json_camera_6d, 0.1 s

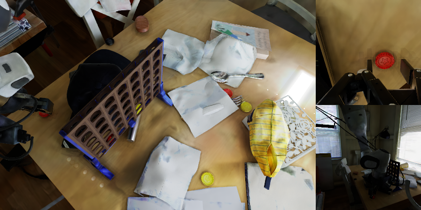R -334 13 577, 2 26 97, -99 -11 5, 49. Camera 548, 1 -45 -89
{"arm": {"position": [-0.334, 0.013, 0.577], "rotation": [-0.116, 0.960, -0.253, -0.993, -0.107, 0.050], "gripper": 0.049}}

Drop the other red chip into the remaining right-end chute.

{"arm": {"position": [-0.335, 0.020, 0.591], "rotation": [-0.117, 0.960, -0.253, -0.993, -0.110, 0.045], "gripper": 0.049}}
